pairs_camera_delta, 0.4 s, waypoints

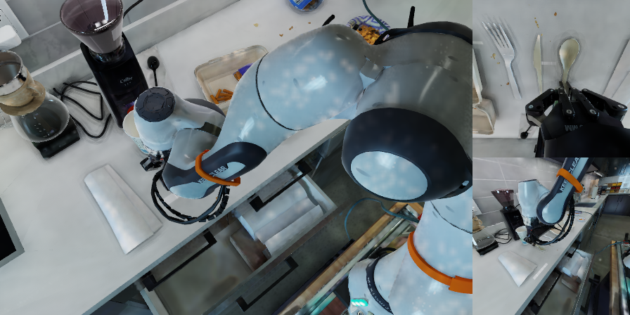R -185 10 913, -13 30 95, -77 57 -29, 8. Camera 836, 0 -45 -89

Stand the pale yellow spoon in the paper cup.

position x=+20 y=+0 z=-45 rotation rx=-0.3 ry=-0.3 rz=-0.8 grip=-8
